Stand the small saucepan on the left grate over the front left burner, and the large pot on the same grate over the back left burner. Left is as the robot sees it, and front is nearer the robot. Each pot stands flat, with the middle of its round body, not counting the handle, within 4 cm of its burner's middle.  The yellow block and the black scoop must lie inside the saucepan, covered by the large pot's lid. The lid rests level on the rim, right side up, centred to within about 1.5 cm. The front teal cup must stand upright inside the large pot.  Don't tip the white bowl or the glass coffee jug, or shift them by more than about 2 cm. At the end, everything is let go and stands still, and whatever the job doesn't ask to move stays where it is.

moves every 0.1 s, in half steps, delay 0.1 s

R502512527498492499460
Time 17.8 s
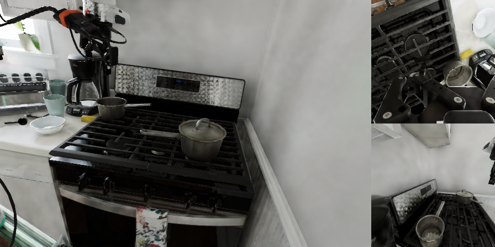C525 R424539428480595523414472542088e369466313

R505526554495484497460
R507536577493478496460
R513542594492474498467
R519542605492472498476
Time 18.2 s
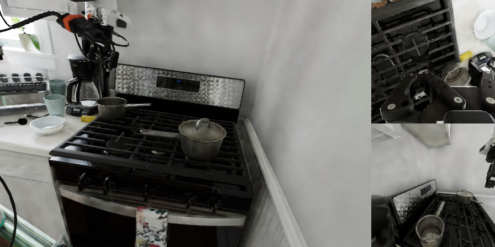C525 R423543432480596521411473537061e372465318

R521542608492470498485
R519540612494470499495
R518540614496472500500
R518540614495472501500
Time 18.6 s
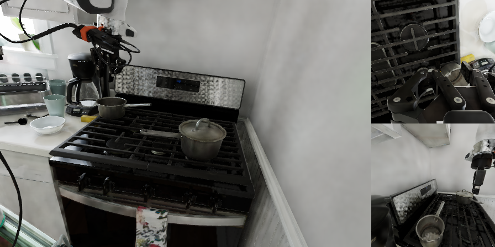C525 R425550444480597514406477526041e378463333

R518540614495472501500
R516540613495470501500
R514542612496470502500
R512542608496470502500
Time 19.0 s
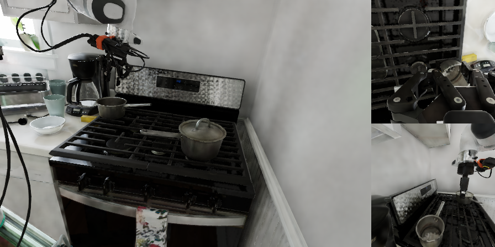C525 R426557458479597508403478514041e383465350

R511540605495470504500
R511540605495470504500
R510540607495470504500
R510540607497470505500
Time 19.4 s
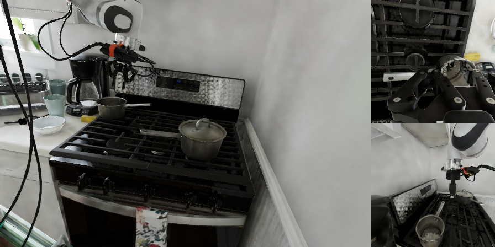C525 R428565471479598504402479501041e387470365

R510542607497472505500
R510542607497472505500
R512542608499472506500
R512540601499472506500
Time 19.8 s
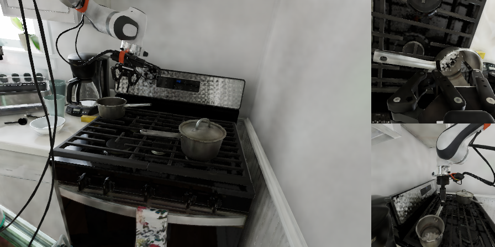C525 R428572484478598499403478488041e390478379

R511528582500478507500
R512524570500480507500
R512518561501484505500
R509514555501484505500
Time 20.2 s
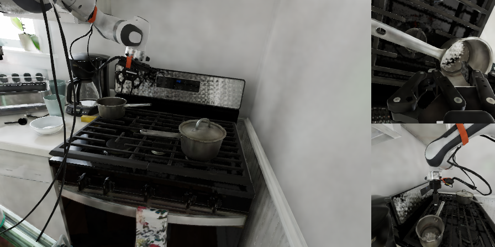C525 R429578494478597496405477478041e394488390

R508512549501486505500
R506510541501488505500
R506508536501490505500
R506506532501492505500
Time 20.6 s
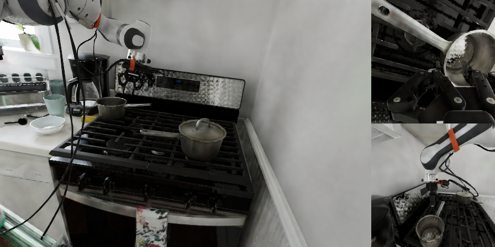C525 R429582499478597494407477472041e395494395

R506504529501492505500
R506502529501492505500
R504502528501492505500
R504500524501494505500
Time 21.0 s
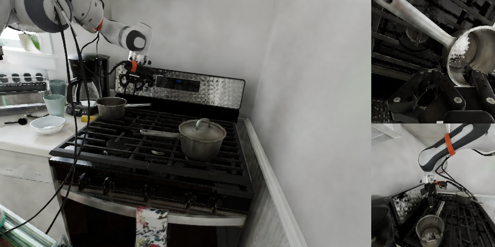C525 R430584502477597493408476469041e397498398

R504496516502496504500
R504494512
R504490509
R502490508
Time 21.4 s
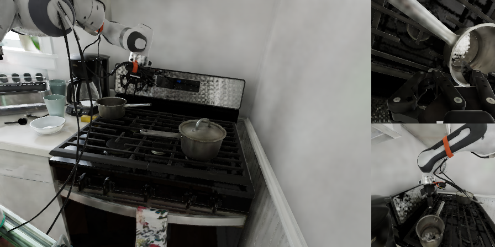C525 R430584503477597493408476469041e397500399

R502490508
R500494507
R501496505
R500500504
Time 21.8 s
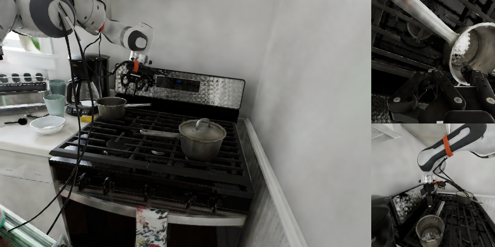C525 R430583504476597494409476468041e398500399

hold
hold
hold
hold
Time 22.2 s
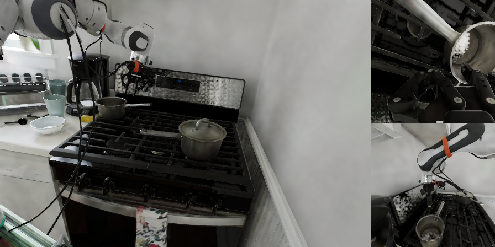C525 R430583505475597494409475467041e398501400

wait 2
R489526496498498499500
R480548495498496499500
R474562493498494499500
R474568493499494497500
R478560494
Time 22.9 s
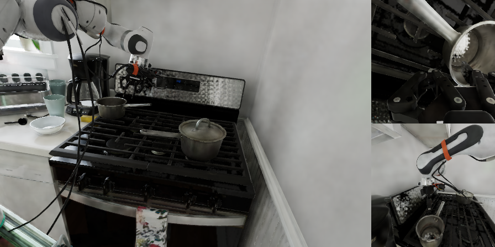C525 R428588505474596492410473466041e398502401

R485550493
R490538494
R492530493
R494526494
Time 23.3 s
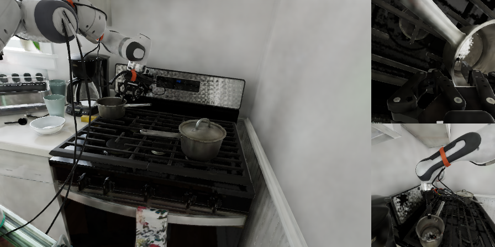C525 R425595504474596492410473465041e397503402

R492526493
R492526493
R492526493
R494522494
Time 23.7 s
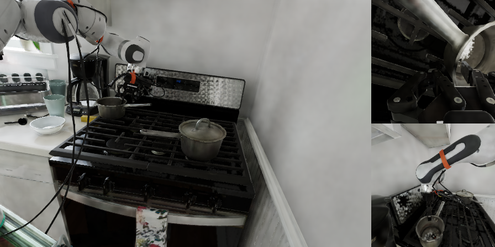C525 R425598504474596492410473465041e397504402

R496516495
R496512495
R498508496
R498508496
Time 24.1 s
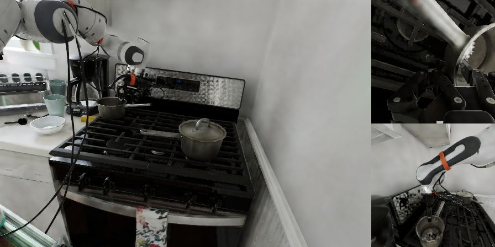C525 R425600504475596492410473465041e397504402

R496506495
R497500493
R501494491
R502490492
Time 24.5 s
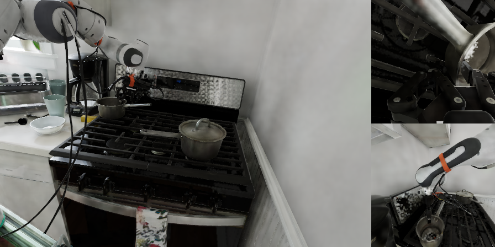C525 R424602504475597493410474465041e396503402

R505490491
R503494495
hold
hold
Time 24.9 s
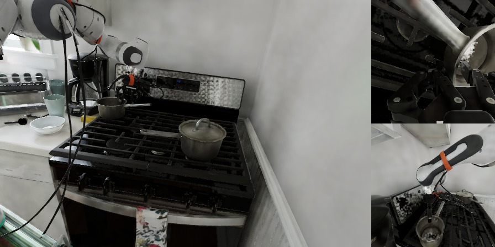C525 R424600503476597493410475465041e396502401

R500504500
R502504501
R503502502
R503502502
R502502504
R502502504
R502502504
R502502504
R502502504500500500460
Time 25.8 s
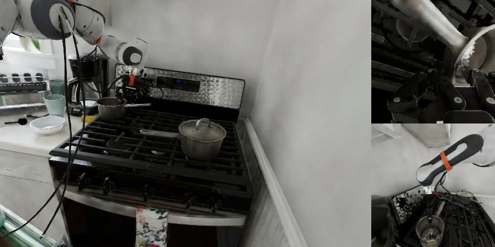C525 R424600503476597493410475465041e396502401

R501502503500500500460
R501502503500500500461
R501502503500500500471
R501502503500500500480
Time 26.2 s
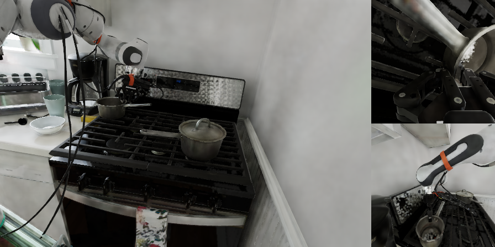C525 R424600503476597492410475465015e396502401

R501502503500500500490
R501502503500500500491
R501502503500500500491
R501502503500500500491
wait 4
R501484503
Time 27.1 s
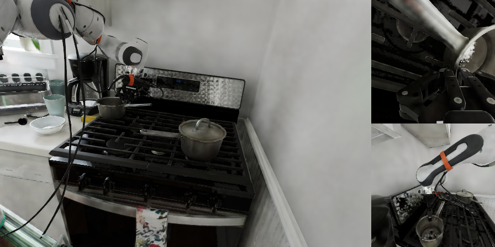C525 R424600503476597493410475465009e396502401

R501466503
R500438500
R498412499
R495416497
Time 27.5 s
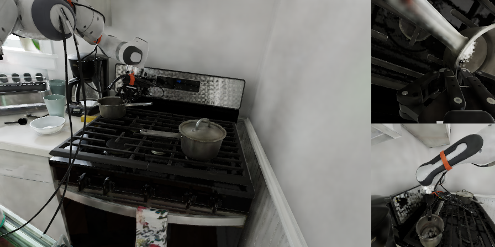C525 R425599504477597493410476464009e396502401

R494428491
R494446487498504503491
R491456483495504504491
R492460481495504504491
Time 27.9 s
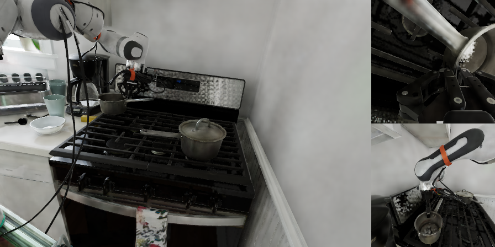C525 R425594506478597493410477463009e396502401

R493460484497504505491
R494462487
R495470490
R495482492
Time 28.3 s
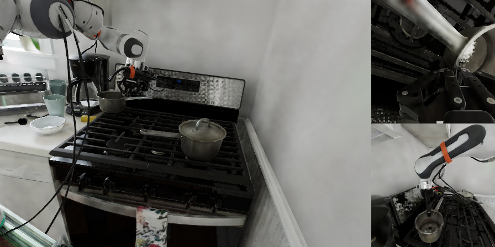C525 R425591504477597492410475464009e396501400

R494496494
R495506497
R494510499
R494510499
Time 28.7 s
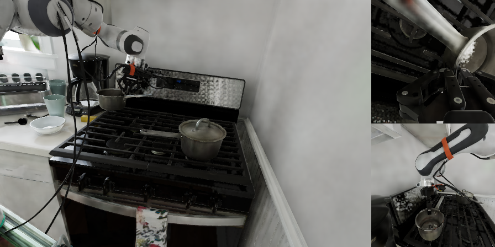C525 R425588503476597492410475464009e396500400

R495506501
R495502504
R498500508
R500498507
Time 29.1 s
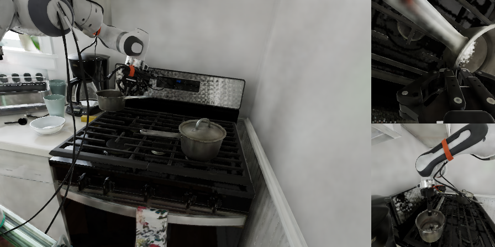C525 R424589503475597491410474465009e396500400

R501498505
hold
hold
hold
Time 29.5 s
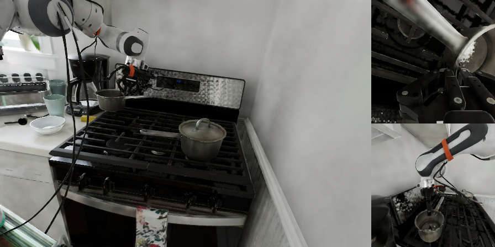C525 R424589503475597492410474465009e396499399

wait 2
R510500471499512497491
R521500442498522496491
R523500435497526498491
R526498415497530498491
R526498406497534498491
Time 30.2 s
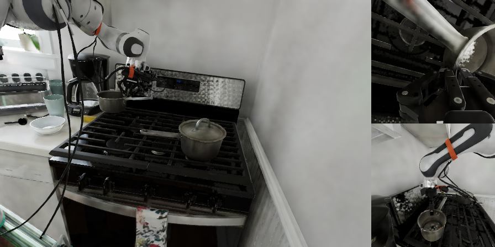C525 R427590499476597494407475472009e396495396

R526500403495536497491
R525500396495538497491
R524500395498538496491
R522500401498536496491
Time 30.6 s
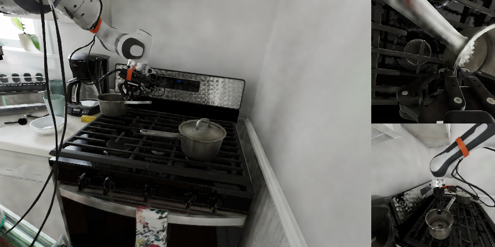C525 R433591485476597497403476490009e395485387

R522500399499538497491
R522498399499538497491
R521498403499536497491
R522496401501536498491
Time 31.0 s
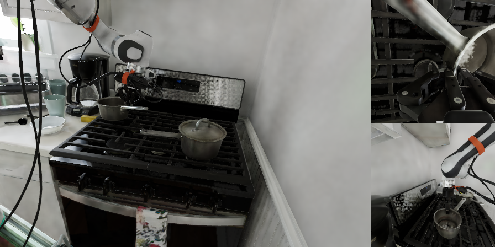C525 R436592473477597500403477505009e393479379

R524496402501538498491
R525496408501538498491
R528496407503538499491
R528498407503538499491
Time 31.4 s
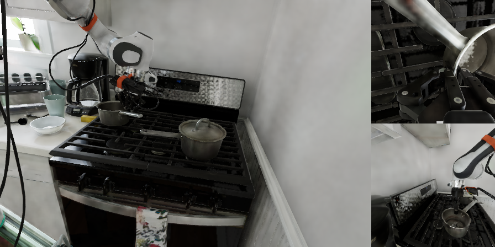C525 R440593459478597504405477522009e392473370

R530498408503536499491
R531498409504536500491
R531498414504534500491
R529496424504532500491
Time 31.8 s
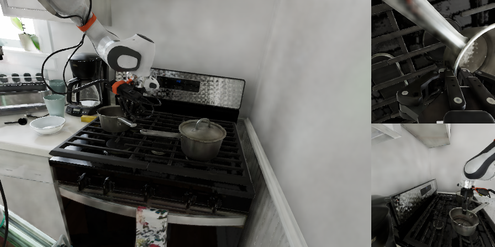C525 R445595445478597508411477538009e391470362

R523494442504526500491
R519496458505522499491
R517500468505518499491
R517502475503516499491
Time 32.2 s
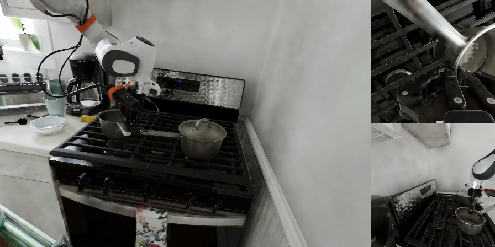C525 R448596435479597513416475548009e390468356

R517502480503514499491
R516498489501510498491
R514500497501508498491
R512502503
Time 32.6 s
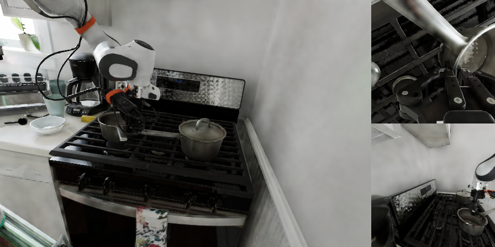C525 R448598431479597514419475552009e390467355

R513504506
R515508507
R515510507
R516508508
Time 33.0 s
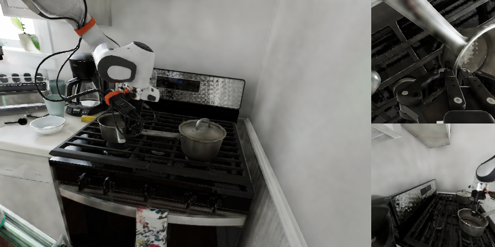C525 R448599431479597515420474554009e390467355

R517506510
R517502510
R519502511
R519502511
R519502511
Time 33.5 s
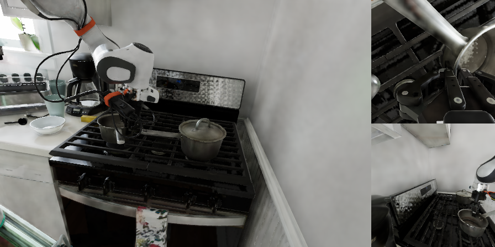C525 R448600430479597515420474554009e390467355

R517502510
R515500509
R513498510
R508498507
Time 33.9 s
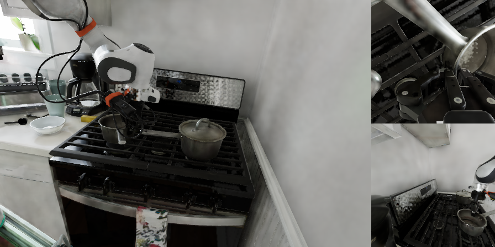C525 R449600431480597515420475555009e391468356

R502498504
hold
R496500500
R494498499
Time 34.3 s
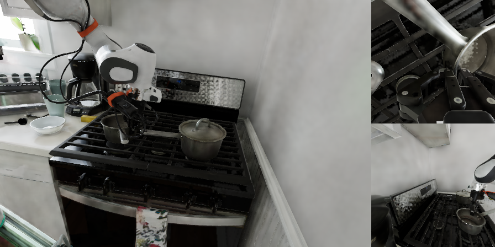C525 R451600432481597515420475554009e391468357

R495498497
R495498497
R497498498
hold
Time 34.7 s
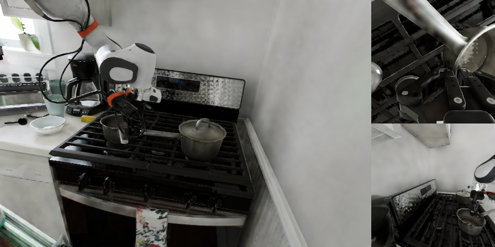C525 R450600432480597515420475554009e391468357

hold
hold
R498498499500500500533
R500498500500500500533
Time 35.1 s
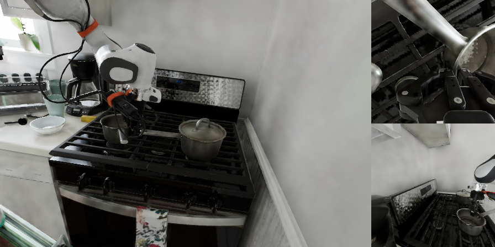C525 R450600432480597515420475554009e391468357

R500498500500500500532
R499504495500500500523
R496510491500500500514
R495512490498500499505
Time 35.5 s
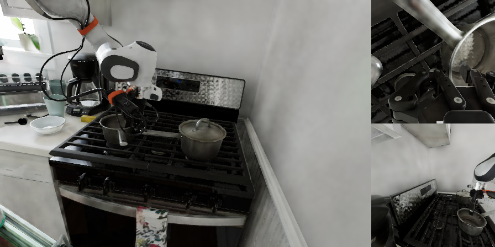C525 R451598433480597516420474554042e391468356

R495512490
R495512492
R499508495
R501504498
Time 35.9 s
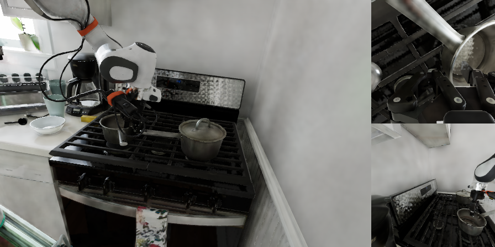C525 R450600432479597515420474554042e391468356

R504502500
R503502502
hold
R507458497498502499500
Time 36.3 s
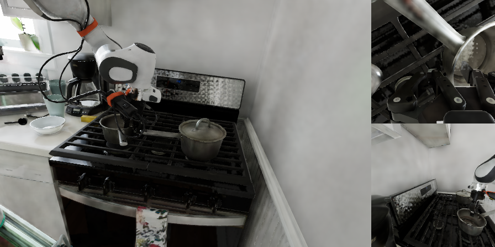C525 R450600432480597515420475554042e391468356

R511414493
R490406513495512501500
R467410531492522502500
R443432548487528502500
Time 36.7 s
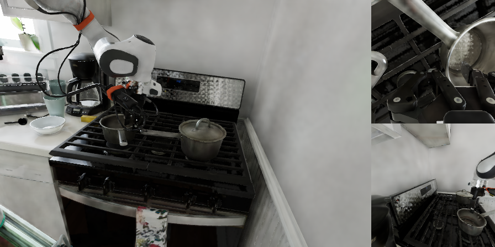C525 R450592433481597516420476555042e389467352

R449460542487522502500
R444474546486522503500
R446480547486524503500
R442480554485528502500
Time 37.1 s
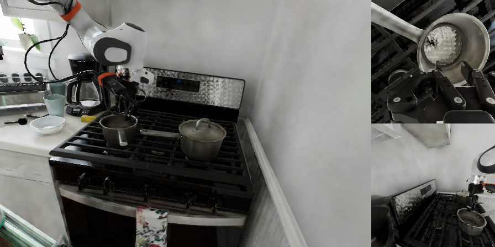C525 R441586441483597514428478565042e386465349

R454480545487522502500
R450484547486522501500
R448490551485524502500
R440494557483528501500
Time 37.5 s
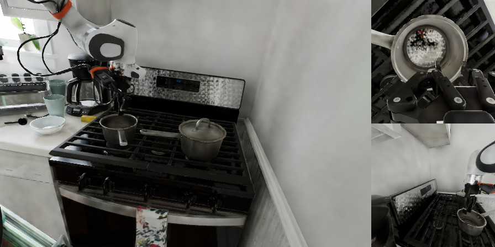C525 R433584447484598513434480572042e384465350

R455498548486524501500
R453506551486524501500
R454512554484526500500
R447514561484528500500
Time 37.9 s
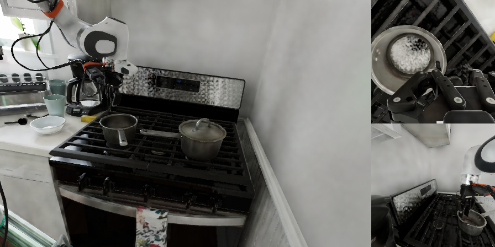C525 R423584454485598511442482579042e383466353

R458514554487524499500
R454518556487524499500
R455522559485528498500
R448524567486530496500
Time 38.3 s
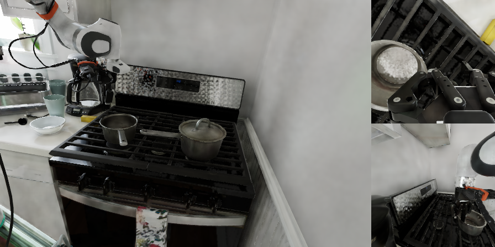C525 R414585461485599508451486586042e382467358

R459522557488524497500
R455526559488524497500
R456528562489528496500
R448532567489530496500
